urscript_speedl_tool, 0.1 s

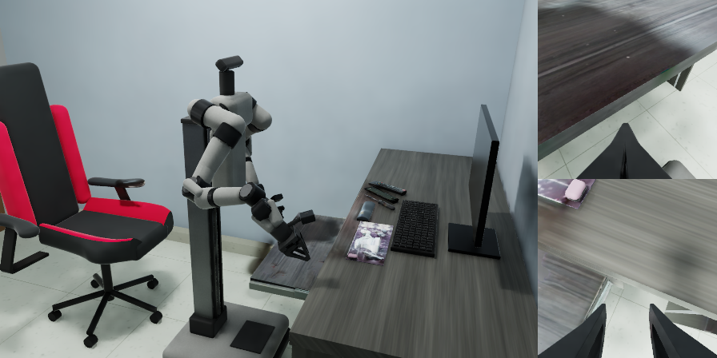R 112 708 1269, 68 73 3, 4 0 -100, 34. L 59 887 1831, 49 38 -78, -84 -2 -54, 0. Base. Camera 877, 0 34 94, 100 0 0

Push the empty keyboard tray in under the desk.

speedl(in_tool([-0.002, -0.004, 0.000, 0.00, 0.00, 0.00]), a=5) # right
rq_move(157) # right
speedl(in_tool([0.004, -0.005, 0.005, 0.00, 0.03, 0.01]), a=5) # left
rq_move(255) # left
set_base([0.000, 0.000, 0.00])
